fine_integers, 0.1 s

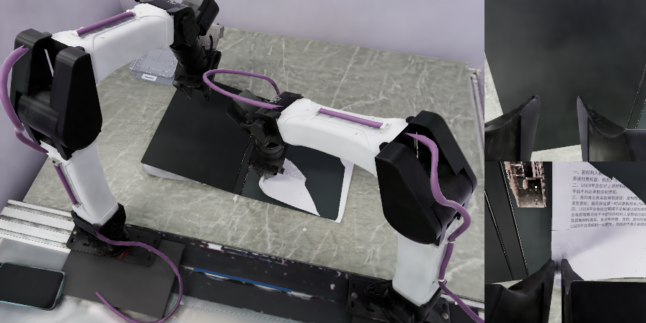R 230 10 41, 27 -2 -96, -13 -99 -1, 8. L 370 205 114, 32 -2 -95, -6 -100 0, 39. Camera -107 -7 717, 46 10 -88, 21 -98 0
22993,975,4115,31001,-2061,4209,832,36993,20541,11360,30899,-1002,5080,3925

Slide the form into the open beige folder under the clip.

22497,1937,2896,30804,-1846,3848,0,36984,20540,11357,30900,-1003,5078,3972
